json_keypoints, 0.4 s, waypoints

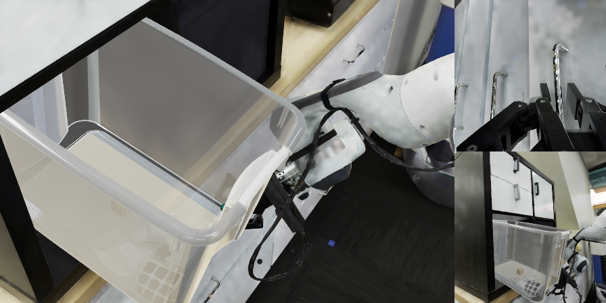R 735 -160 -113, 60 59 -53, 68 -3 74, 25. Camera 306 468 784, 39 -62 -68, -85 -53 0
{"arm": {"points": [662.3, -231.5, -48.9, 719.6, -159.6, -129.3, 749.9, -160.9, -96.3]}}

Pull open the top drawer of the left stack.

{"arm": {"points": [638.9, -230.3, -46.6, 703.2, -159.0, -119.2, 717.3, -159.4, -104.3]}}
